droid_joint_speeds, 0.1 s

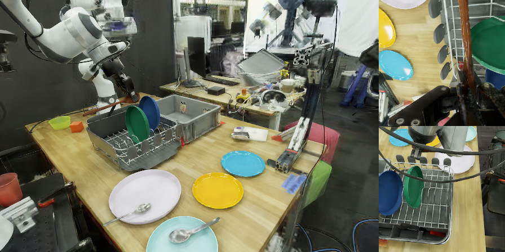R joints 1 6 32 -131 -44 138 60, 505 247 283, 34 -26 -90, -2 96 -28, 9. Camera 237 -534 530, 50 75 -44, 81 -58 -6

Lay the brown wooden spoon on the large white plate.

[-0.27, -0.41, -0.20, -0.54, 0.25, 0.41, -0.21, 1.00]
